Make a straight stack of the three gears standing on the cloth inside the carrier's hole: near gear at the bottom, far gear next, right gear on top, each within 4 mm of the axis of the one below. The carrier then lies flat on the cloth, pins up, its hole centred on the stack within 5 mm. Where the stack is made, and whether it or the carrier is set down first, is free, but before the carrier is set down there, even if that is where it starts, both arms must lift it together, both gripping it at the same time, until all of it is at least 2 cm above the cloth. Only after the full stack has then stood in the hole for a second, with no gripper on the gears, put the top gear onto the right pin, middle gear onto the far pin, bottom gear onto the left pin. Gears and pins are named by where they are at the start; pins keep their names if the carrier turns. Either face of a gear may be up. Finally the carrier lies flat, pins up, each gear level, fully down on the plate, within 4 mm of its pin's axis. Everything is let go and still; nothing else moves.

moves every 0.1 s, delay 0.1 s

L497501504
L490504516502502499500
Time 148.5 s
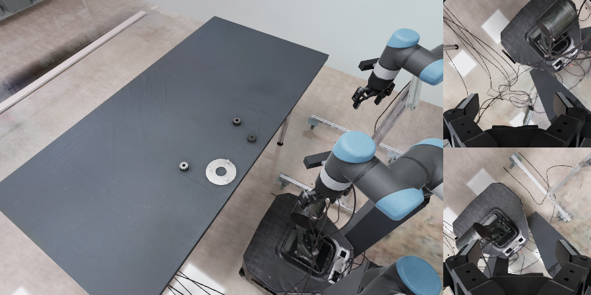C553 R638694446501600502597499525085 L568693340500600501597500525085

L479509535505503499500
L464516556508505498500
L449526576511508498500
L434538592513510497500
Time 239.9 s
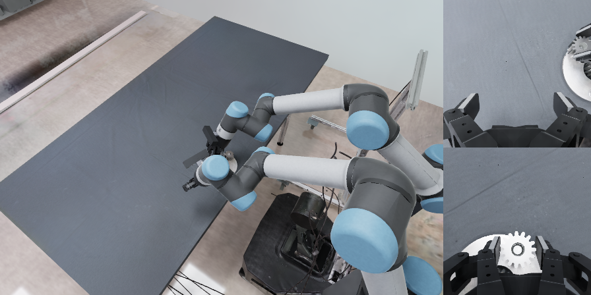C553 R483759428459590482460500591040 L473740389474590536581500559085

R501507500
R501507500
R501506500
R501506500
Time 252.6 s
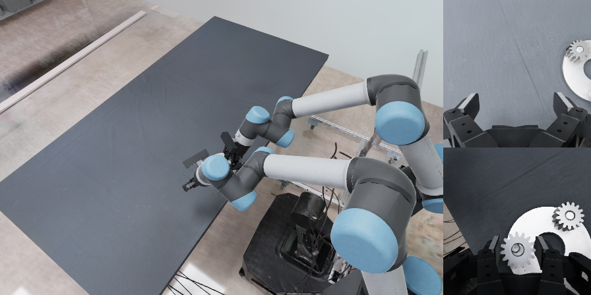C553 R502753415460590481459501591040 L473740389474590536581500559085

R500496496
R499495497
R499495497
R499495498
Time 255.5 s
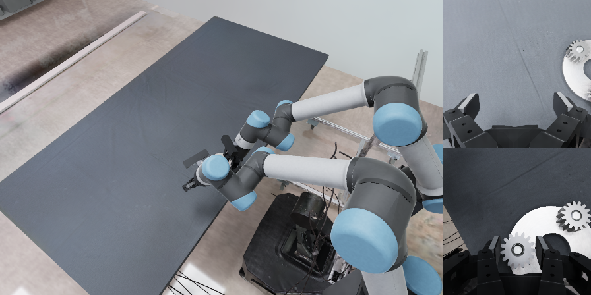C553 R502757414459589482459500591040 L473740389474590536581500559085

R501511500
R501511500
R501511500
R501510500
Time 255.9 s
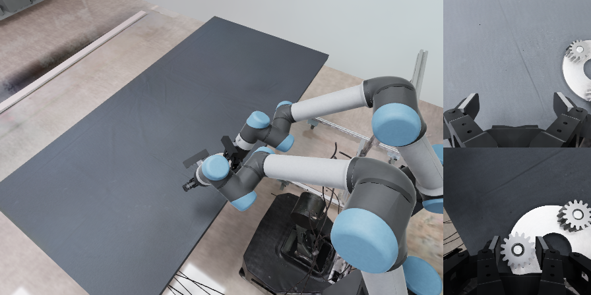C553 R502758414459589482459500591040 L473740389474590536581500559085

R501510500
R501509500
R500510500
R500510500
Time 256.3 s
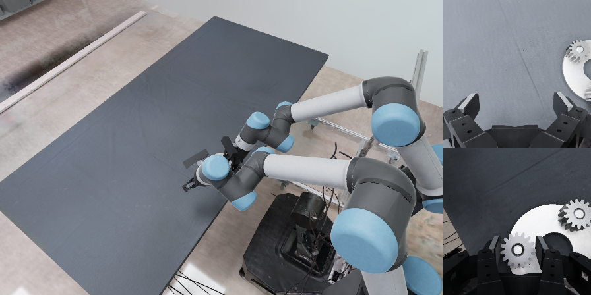C553 R502759414459589482459500591040 L473740389474590536581500559085

R500510500
R501509500
R500508501
R501507501
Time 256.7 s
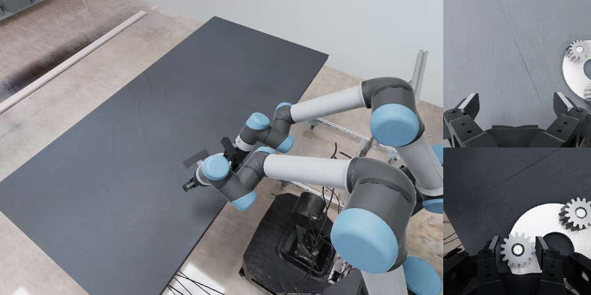C553 R502760414459589482459500591040 L473740389474590536581500559085

R501507500
R501506500
R501506500
R500504500
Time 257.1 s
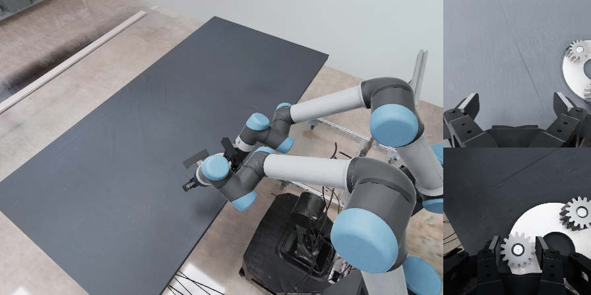C553 R502761414459590482459500591040 L473740389474590536581500559085

R500503500
R501503500
R501503501500500500517
R501503501500500500517
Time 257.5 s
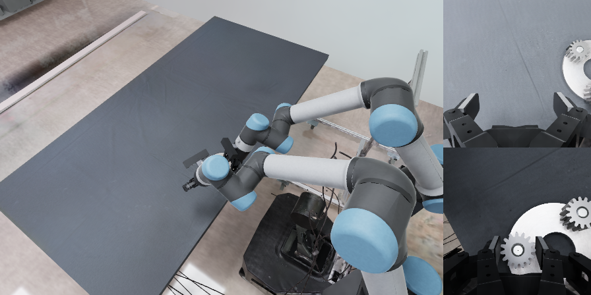C553 R502761414459589482459500591040 L473740389474590536581500559085

R501503500500500500517
R501503500500500499517
R501503500500500499515
hold
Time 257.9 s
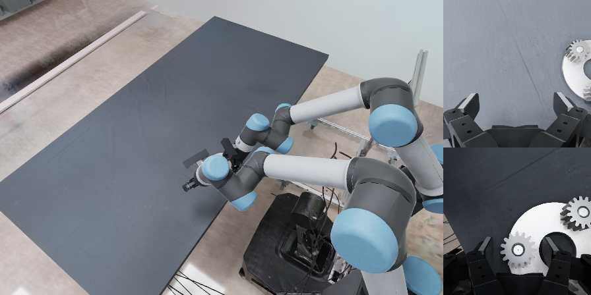C553 R502761414459589482459500591056 L473740389474590536581500559085

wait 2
R500498501
R499498501
R499498500
R499498500
R500488500
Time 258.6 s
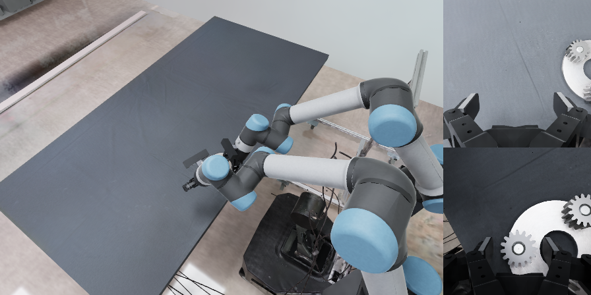C553 R502762414460590482459500591057 L473740389474590536581500559085

R500478500
R508463512500500500509
R515451523500500501509
R525445537500500501522
R533443548500500501521
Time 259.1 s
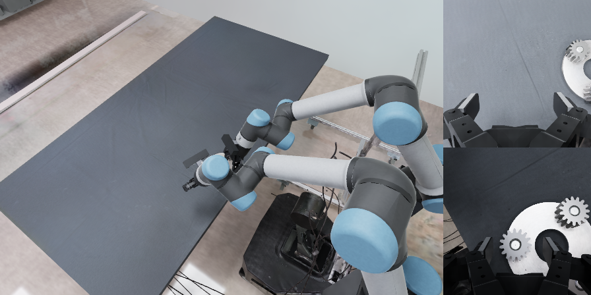C553 R503755416460590482459500591061 L473740389474590536581500559085

R534450547500500500520
R532457544500500500519
R523470531500501500507
R515480520500500500506
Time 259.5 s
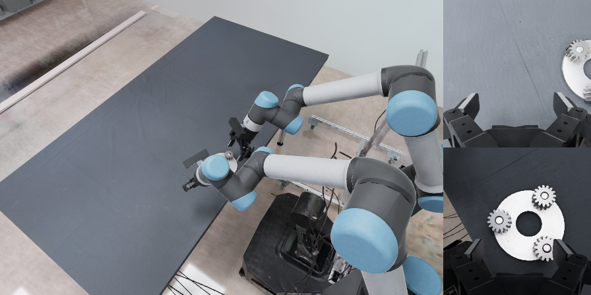C553 R511744427460590482459500591081 L473740389474590536581500559085

R509488510
R505493505
R503495502
R502497500
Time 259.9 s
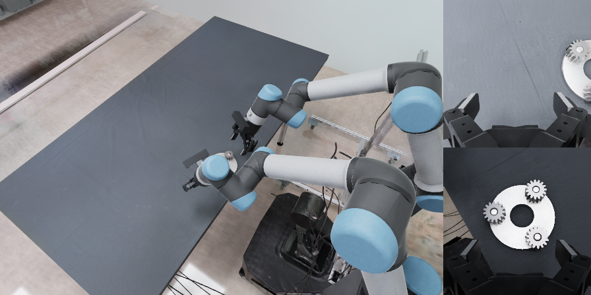C553 R513740431460590482459500591084 L473740389474590536581500559085

R501497500
R501498499
hold
hold
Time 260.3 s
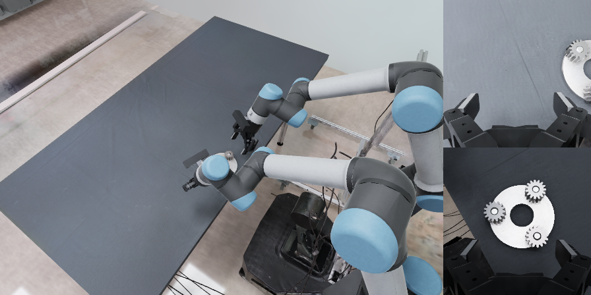C553 R514740431460590482459500591084 L473740389474590536581500559085

hold
hold
hold
hold
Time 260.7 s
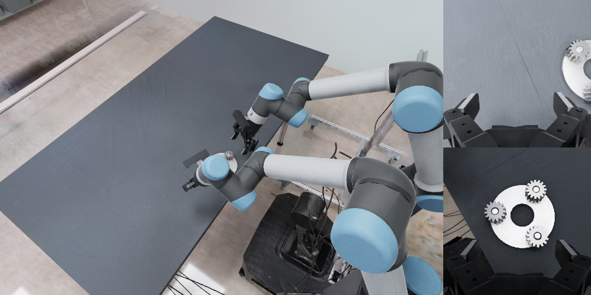C553 R514739431460590482459500591084 L473740389474590536581500559085

hold
hold
hold
hold
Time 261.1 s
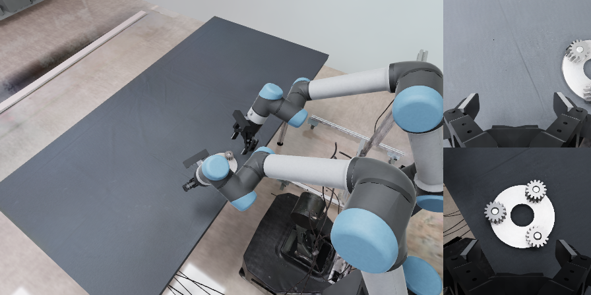C553 R514739431460590482459500591084 L473740389474590536581500559085

hold
hold
hold
hold
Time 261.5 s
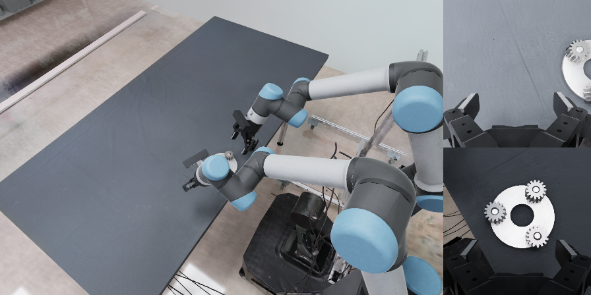C553 R514739431460590482459500591084 L473740389474590536581500559085

done
